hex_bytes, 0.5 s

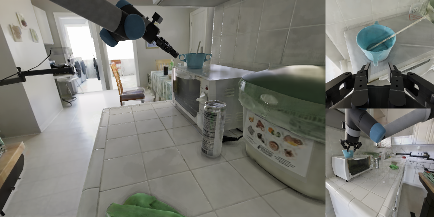R 51 37 745, 76 65 -9, -14 2 -99, 32. Camera 305, -1 37 93, 100 4 0

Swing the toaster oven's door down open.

8039197C48407BD9538E1
